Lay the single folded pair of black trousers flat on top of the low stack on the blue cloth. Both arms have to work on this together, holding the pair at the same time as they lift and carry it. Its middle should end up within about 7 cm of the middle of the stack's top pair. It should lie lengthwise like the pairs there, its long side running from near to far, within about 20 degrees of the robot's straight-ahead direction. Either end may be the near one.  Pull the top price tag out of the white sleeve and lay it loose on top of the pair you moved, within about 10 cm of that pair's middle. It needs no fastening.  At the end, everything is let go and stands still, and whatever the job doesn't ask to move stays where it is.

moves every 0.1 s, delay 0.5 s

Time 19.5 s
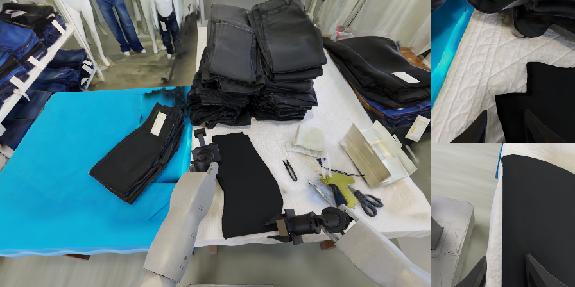C555 R542690288424565500486483598026e634632195 L491689372499564577597482516025e463651225 E500555

R498499498
R498499498
R499499498
hold
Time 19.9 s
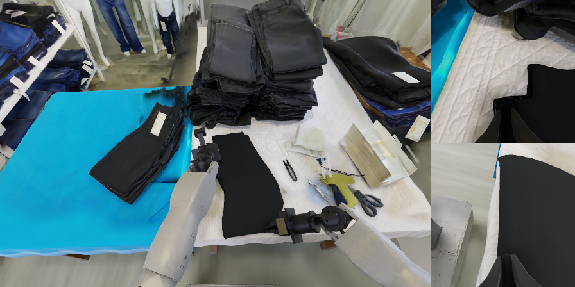C555 R542690289424565501486483598010e634632195 L490689372499564577597483516010e463651225 E500555

hold
hold
hold
R498494499 L499492499
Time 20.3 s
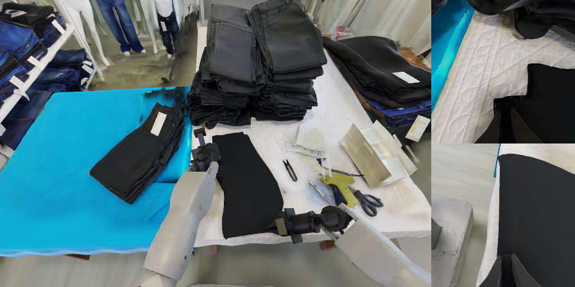C555 R542690289425566501486483598009e634632195 L490689372499565576597483516010e463651225 E500555

R498489498 L499486498
R496478497 L497468497
R495468496 L496453496
R491461496 L494444495
R492460497 L493441495
R482463498500501500492 L484441498503501499492
